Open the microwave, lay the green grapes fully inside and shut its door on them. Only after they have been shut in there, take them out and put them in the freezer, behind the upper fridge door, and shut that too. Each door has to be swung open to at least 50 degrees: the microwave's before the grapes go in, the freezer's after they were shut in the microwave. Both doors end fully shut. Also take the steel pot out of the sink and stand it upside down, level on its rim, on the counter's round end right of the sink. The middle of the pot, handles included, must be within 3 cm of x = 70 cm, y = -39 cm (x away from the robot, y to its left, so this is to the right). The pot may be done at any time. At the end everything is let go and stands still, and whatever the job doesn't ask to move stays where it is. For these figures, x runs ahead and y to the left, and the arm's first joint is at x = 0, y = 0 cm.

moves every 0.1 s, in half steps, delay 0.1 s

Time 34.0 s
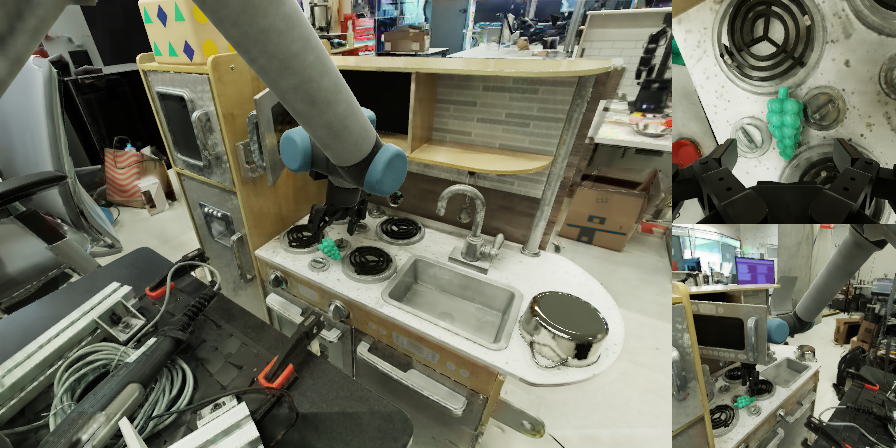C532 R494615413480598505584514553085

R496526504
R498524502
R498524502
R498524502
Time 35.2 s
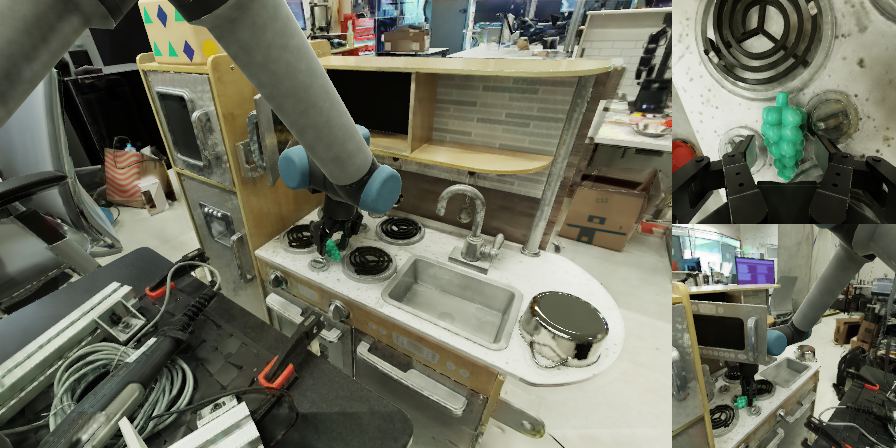C532 R492624414481598505583514553049

R500500498500500500460
R500498498500500500462
R500496496500500500464
R500496496500500498463
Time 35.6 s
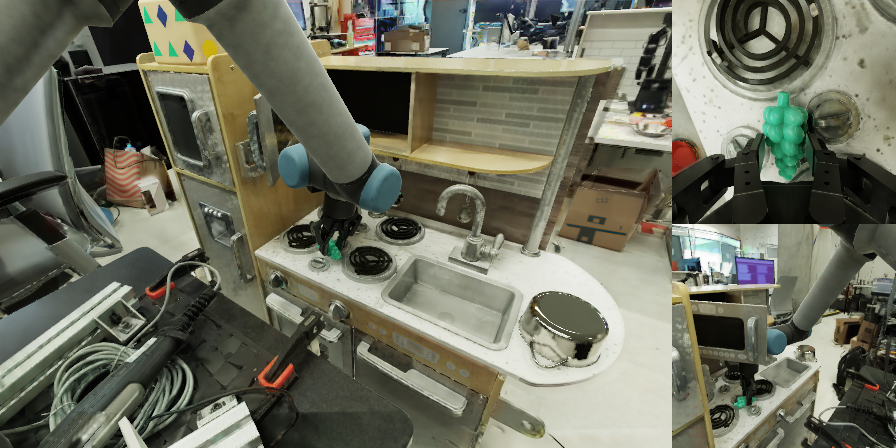C532 R492623414480598504583514553037

R500496496500500498463
hold
R502496500
R502496500
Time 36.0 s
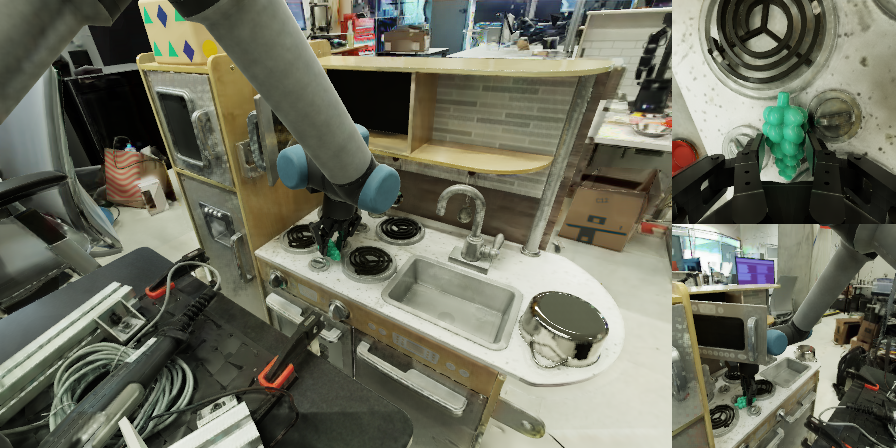C532 R492623413481598504584514553037

R502496500
R502496500
R502496500
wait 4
R504478500
R506456498
R511416480506512500490
R511396462510522498490
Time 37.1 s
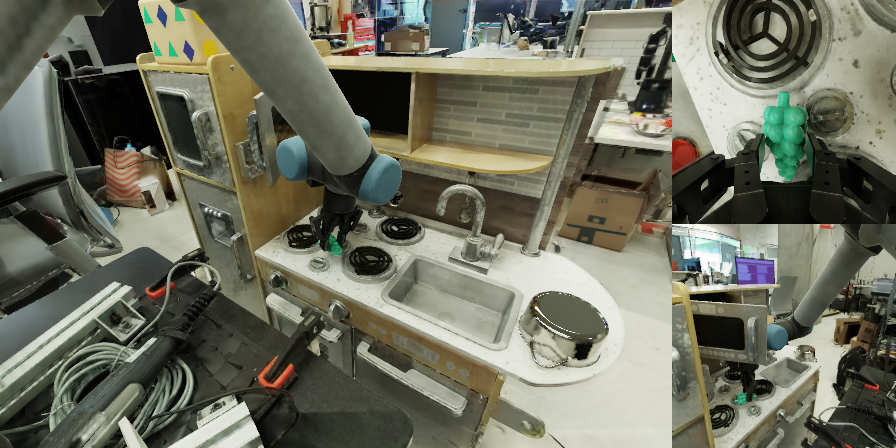C532 R493617413481598505584513553037

R510388436522544495490
R507400424528554493490
R510400430536562493490
R516394449536560493490
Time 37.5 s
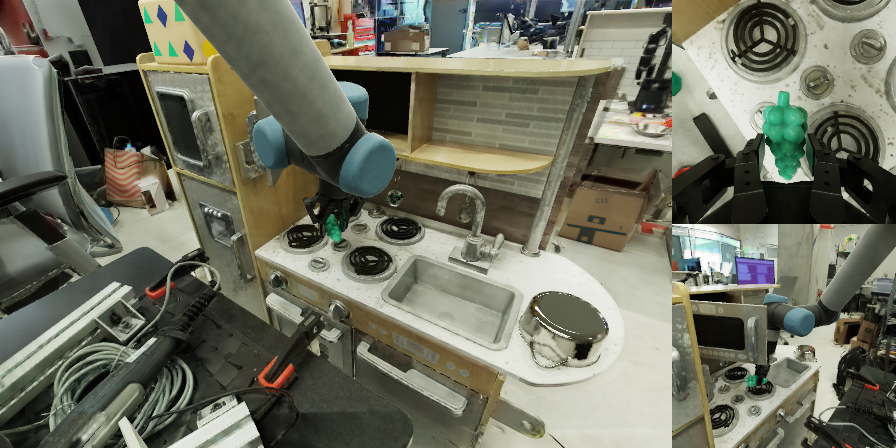C532 R494596400490596526597503525037

R528384489542556493490
R535378517546552496490
R544376550548546496490
R546376560548544496490
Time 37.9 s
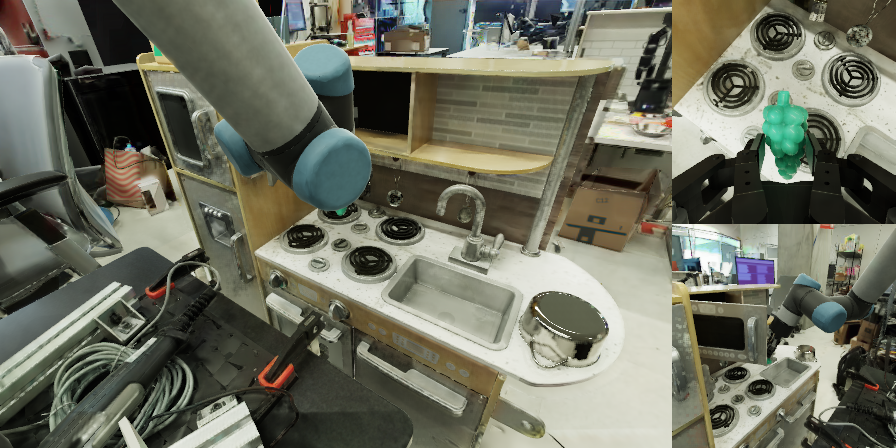C532 R500577400505587550600497495037

R549384574548542494490
R549386582550542492490
R547412598550540488490
R544436608547538486490
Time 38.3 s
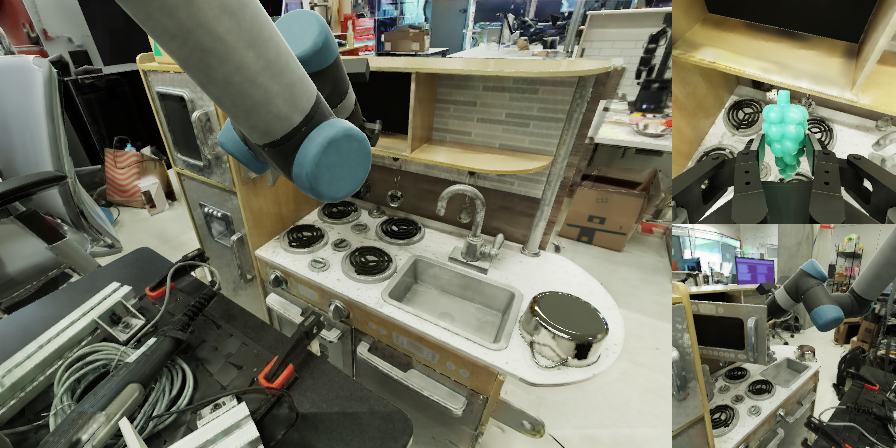C532 R509555413526566570594498467036

R533468591534528487490
R524482569524518491490
R511498534512508496490
R503504516
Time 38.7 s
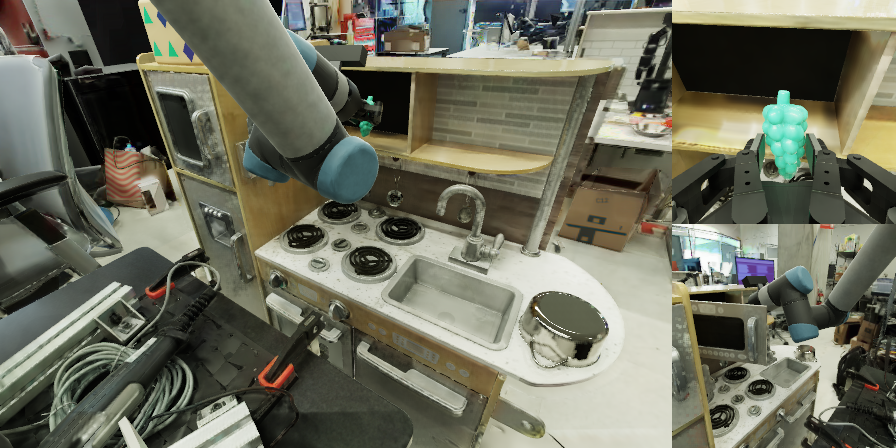C532 R515547429544546577587500451037

R498508502
R498508502
R498508502
R498508502
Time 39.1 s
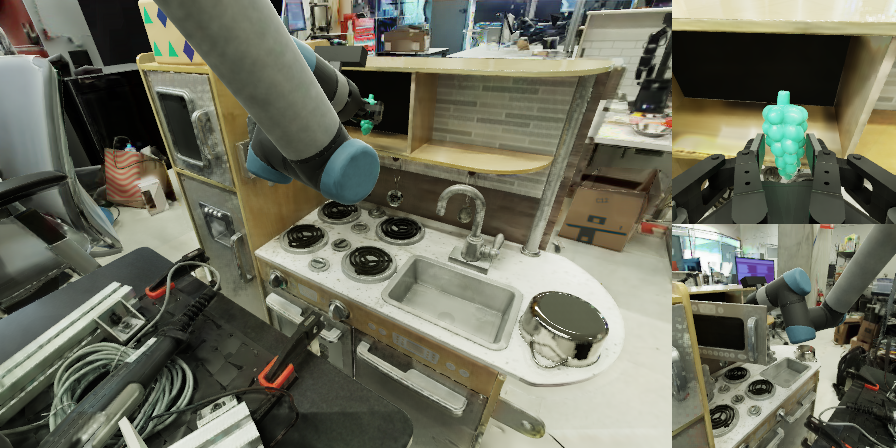C532 R515547429544547577587500451037

R498506502
hold
hold
hold
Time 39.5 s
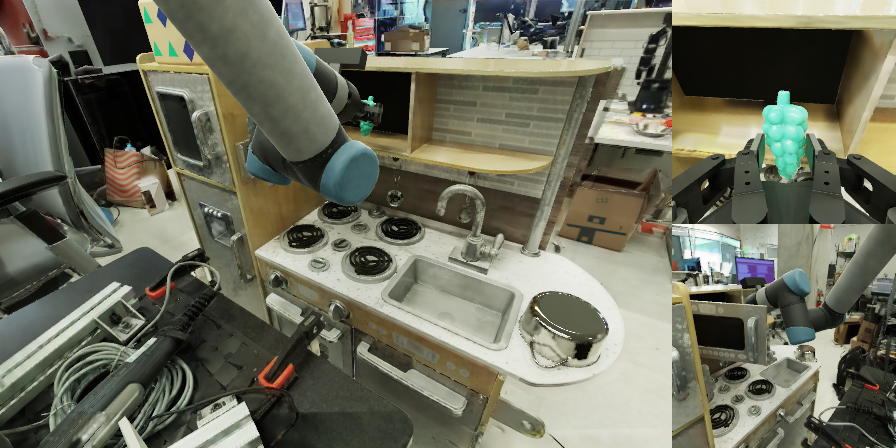C532 R515548429543547577587501451037

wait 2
R511510520
R521520539
R532532561
R536536567
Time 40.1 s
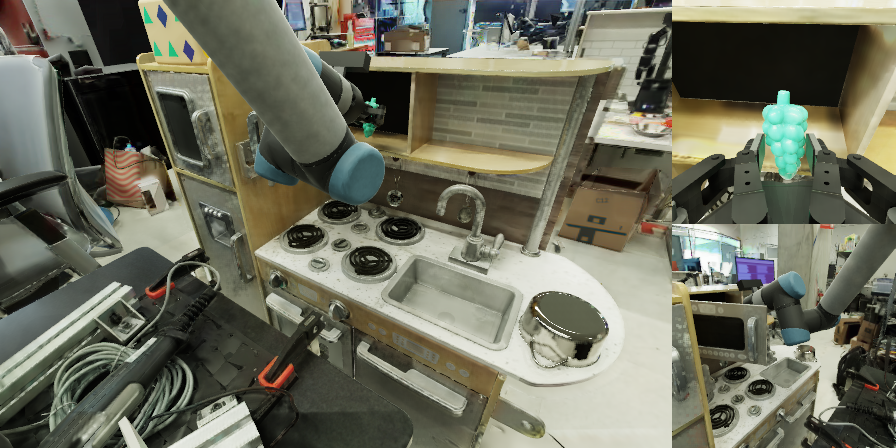C532 R517550433543547577587501451037

R532536561
R526534547
R517530529
R513530518
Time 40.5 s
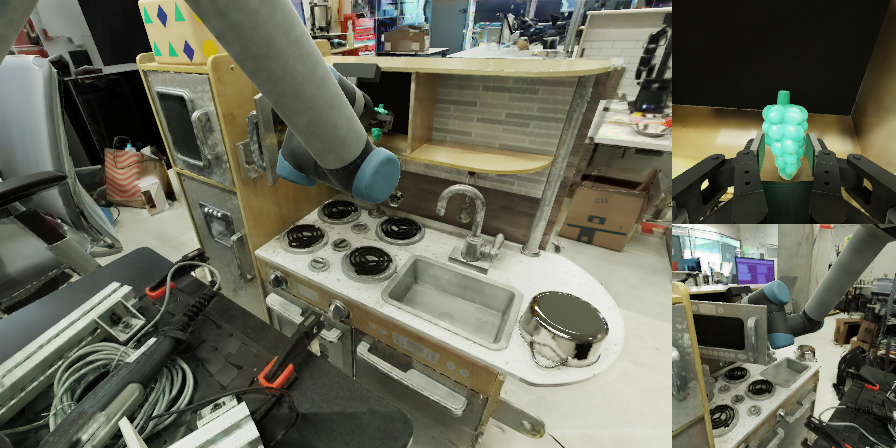C532 R523556444543547577587501451037

R510526514
R509524516
R506518510
R502514502
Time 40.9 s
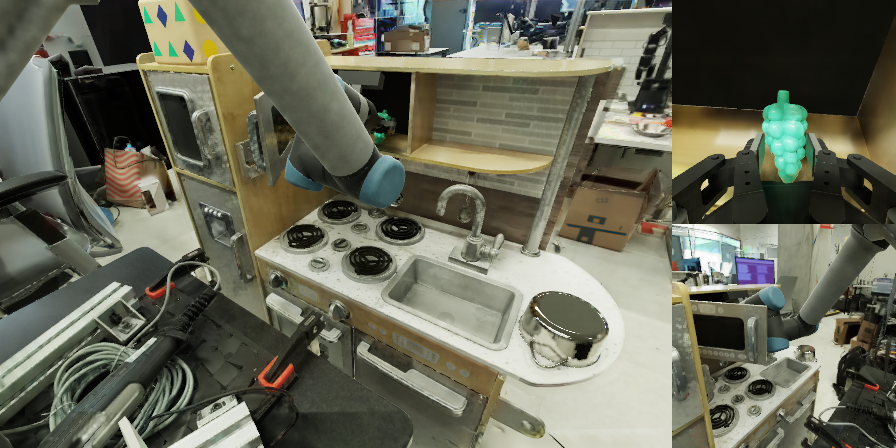C532 R525560447544546577587500451037

R500510498498500500526
R500510498498500500526
R500508498498500500526
R500506498498500502519
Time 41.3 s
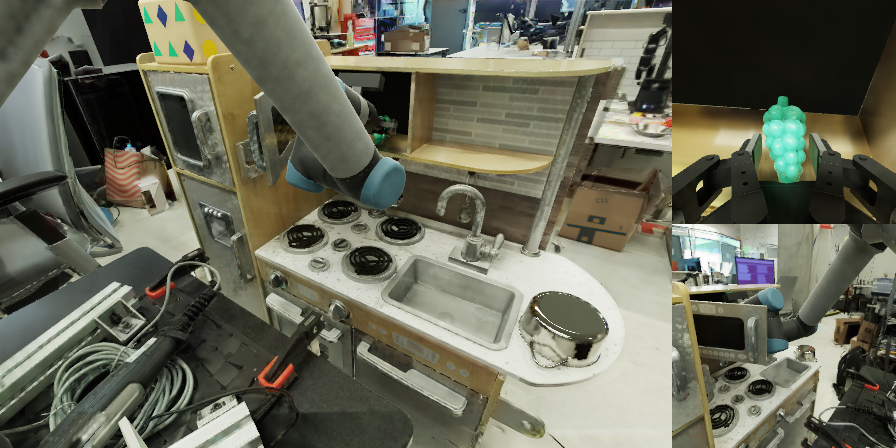C532 R525561447544546577587500451049

R500502498498500500507
hold
hold
hold
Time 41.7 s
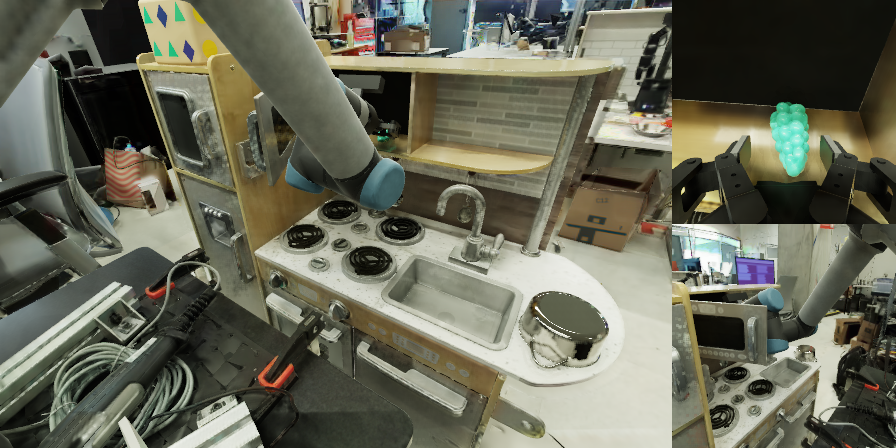C532 R525562447544547577587500451062

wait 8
R487486478
R474472455
R457450424
R449440410
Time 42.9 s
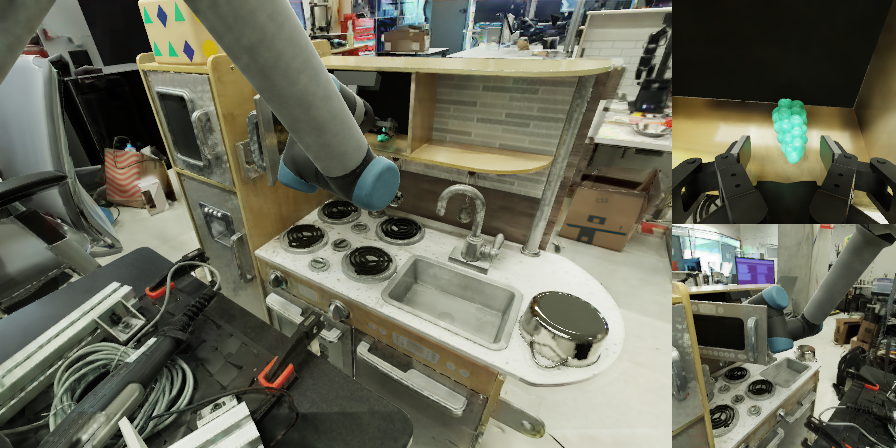C532 R522558441543547577587500451062

R455444416
R466456433
R483476465
R494490486
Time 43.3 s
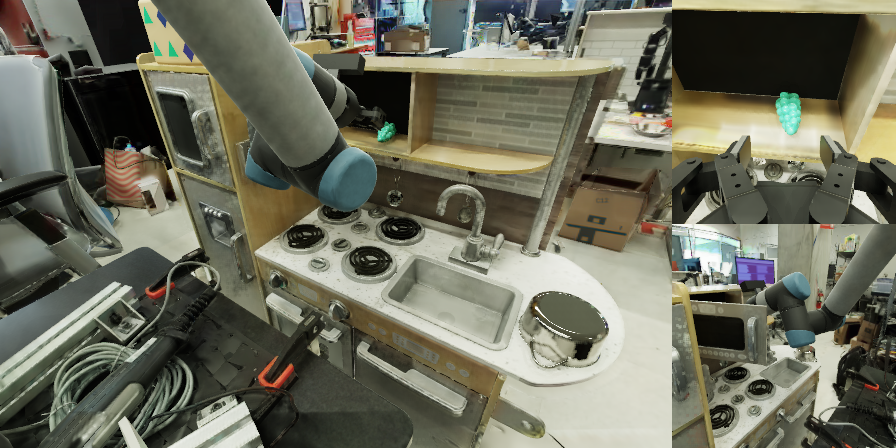C532 R514550428543547577587500451062

hold
hold
hold
R498476500500502502460
R492454498500504502460
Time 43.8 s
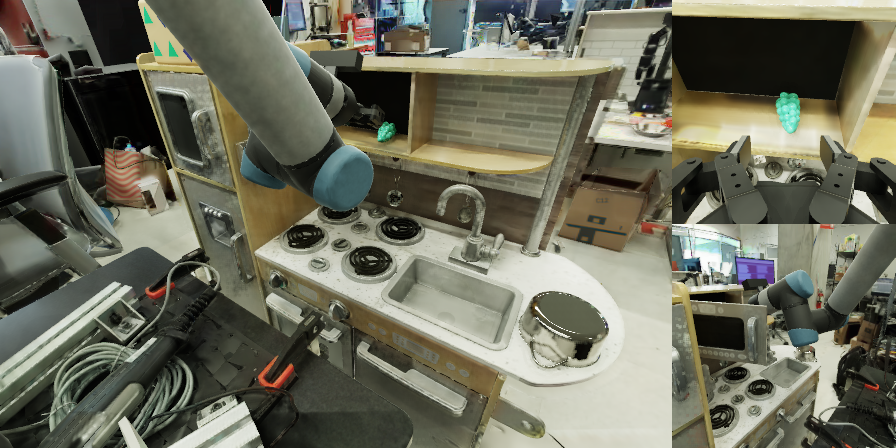C532 R513548427544547577587500451061

R478410495498508502460
R466386495496512502460
R432382492496516504476
R404398491498518502485
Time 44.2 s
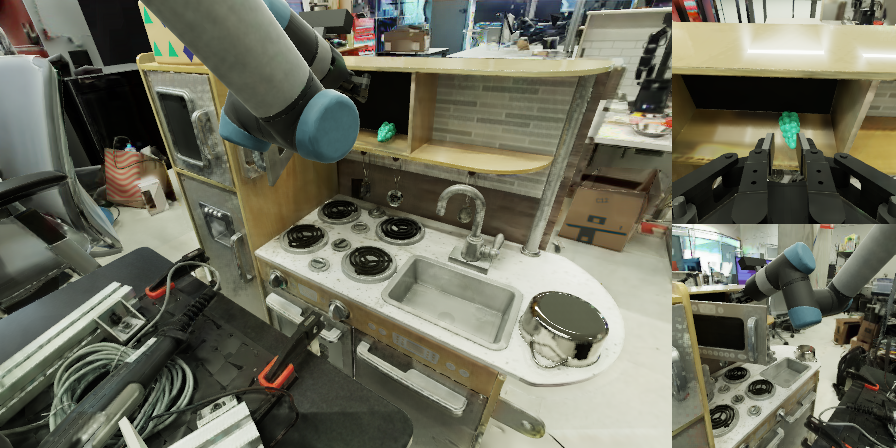C532 R508529426548549573583500445011

R374430488500518502495
R362448487500520500500
R354476483500520502500
R353488481500520500500
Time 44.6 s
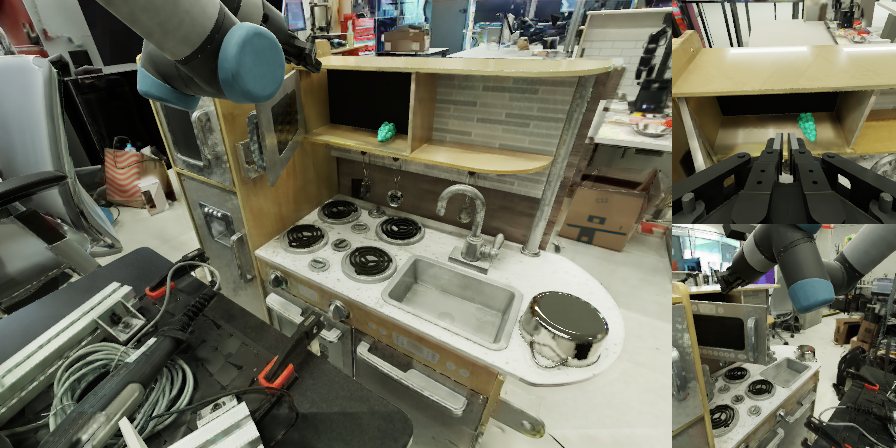C532 R487519424555550567577500436006

R367528471500516500494
R379556466500514500514
R441572464498508502500
R495570466498502502505
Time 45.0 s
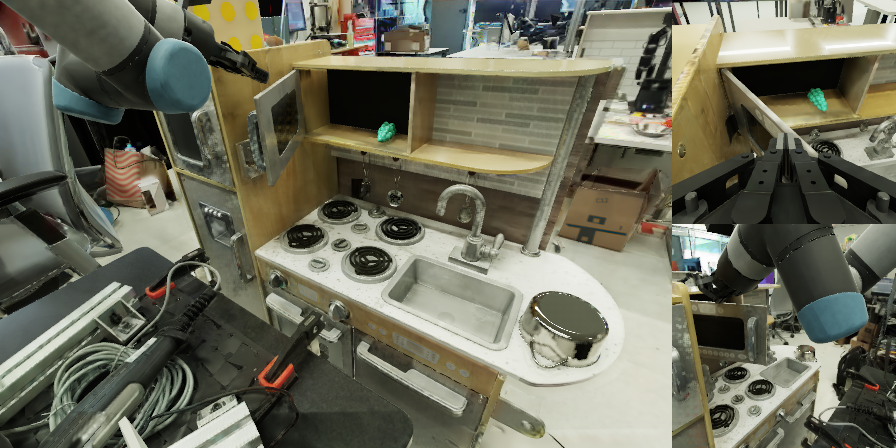C532 R462526418562550561570500428013

R559546472498496500493
R583524479500492500486
R602506492500492500500
R602506498500492500500
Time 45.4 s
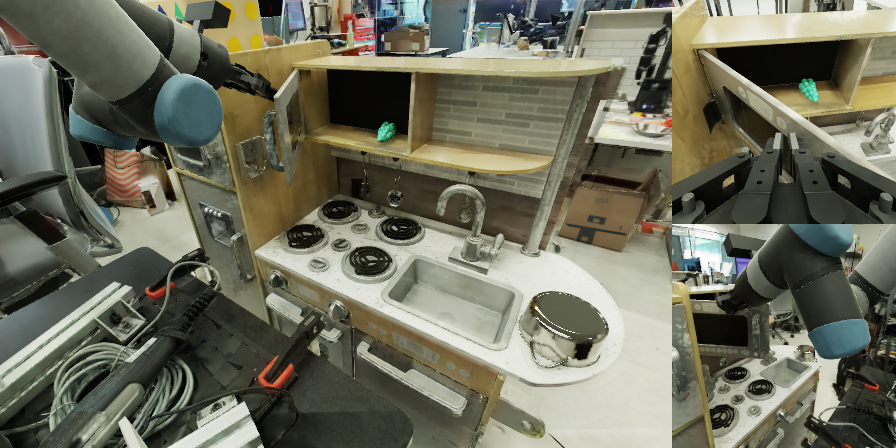C532 R473531414560550563572500431006

R602506510498492500500
R602506515498490500500
R599506527500490502494
R597506533500492502514
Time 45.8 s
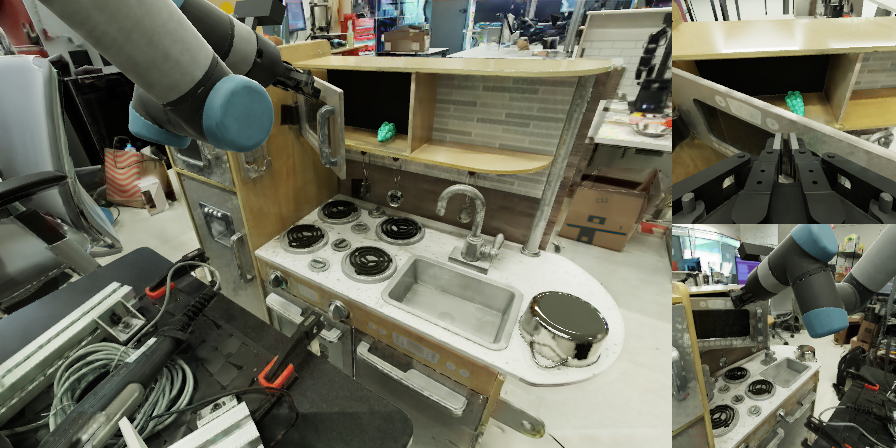C532 R491531416557550566576500435006

R595506543500492502500
R592506549498492500505
R578506549498492500493
R566506546498492500486
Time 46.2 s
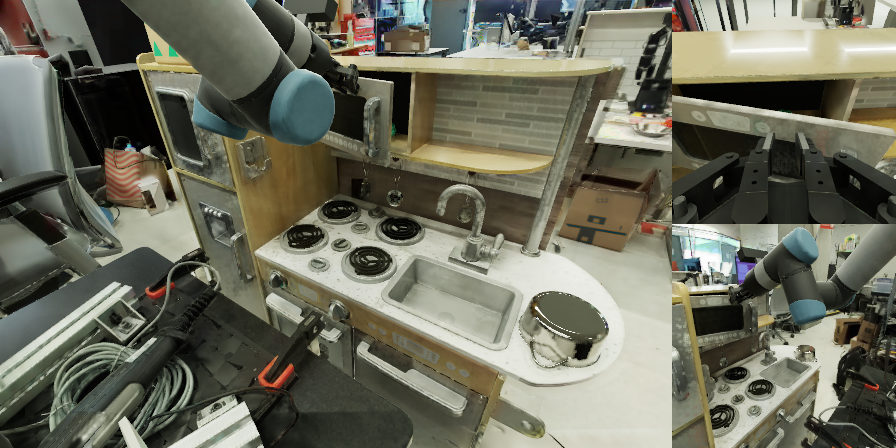C532 R508531424553550569579500439014

R545508534
R531508525
R517508517
R514508514
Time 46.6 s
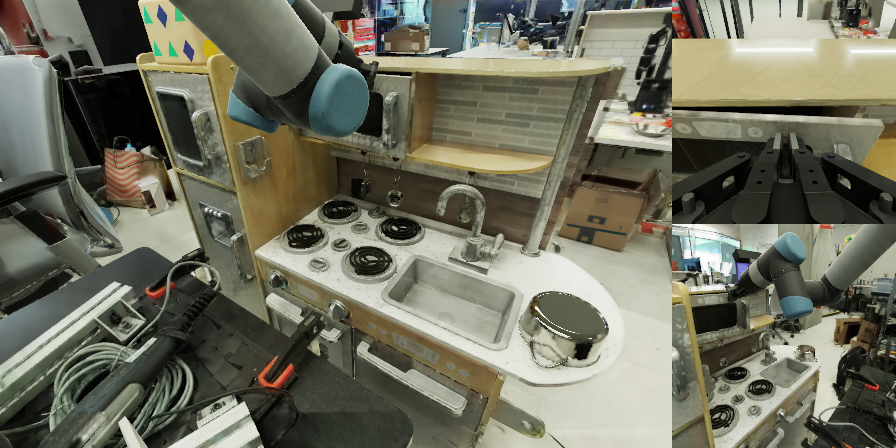C532 R516531430551550570581500442006

R508508508
R504508504
R502506502
R500506502
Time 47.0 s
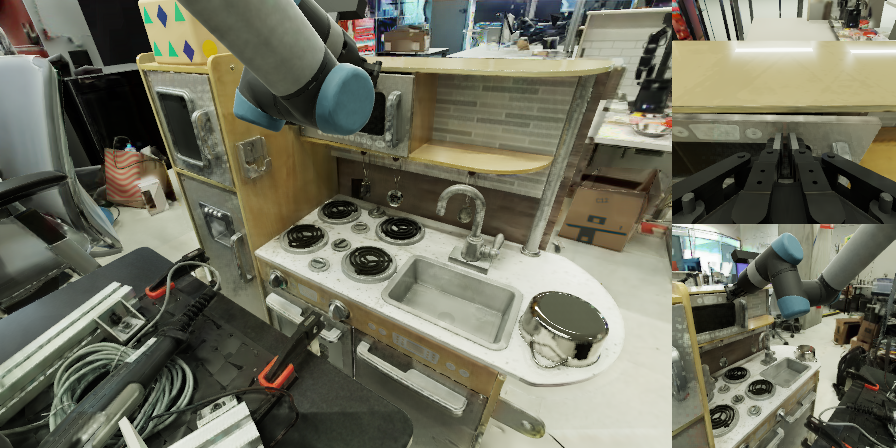C532 R517531431551550570581500442006

R500504502
hold
hold
hold
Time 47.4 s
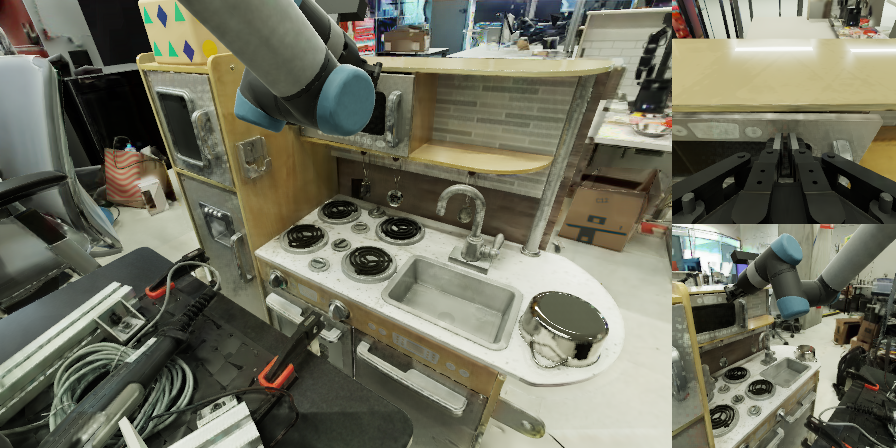C532 R518531431551550570581500441006

hold
R502500502
R504500504
R504500504
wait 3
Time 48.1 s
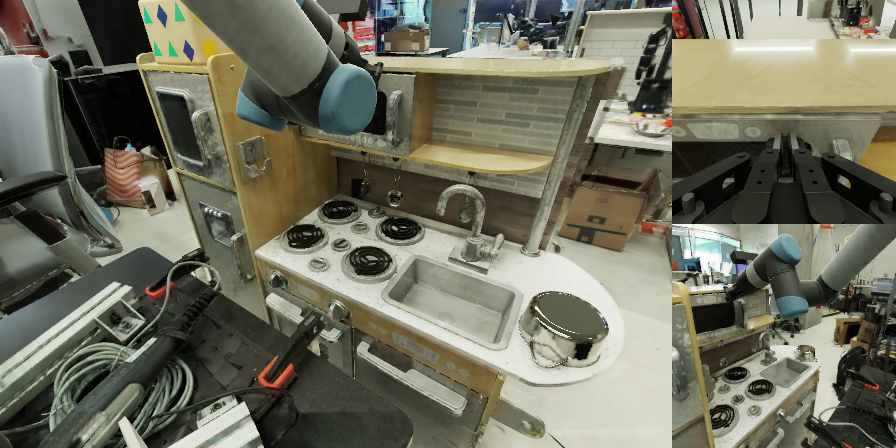C532 R518532432551550570581500441006

R483500481500498500536
R465500465500498500536
R430500436502498500535
R407498419502498498523
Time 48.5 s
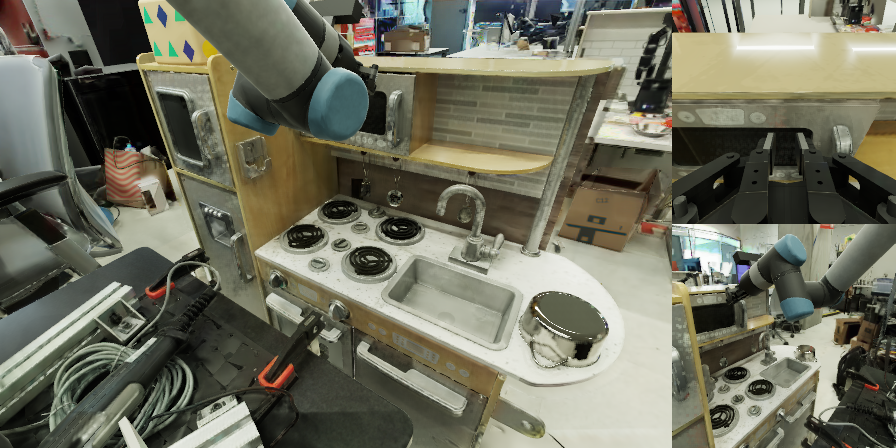C532 R512533427550551570582500442032

R379504418504492498510
R368510431506488496500
R360516443508486494500
R358518447508486494500
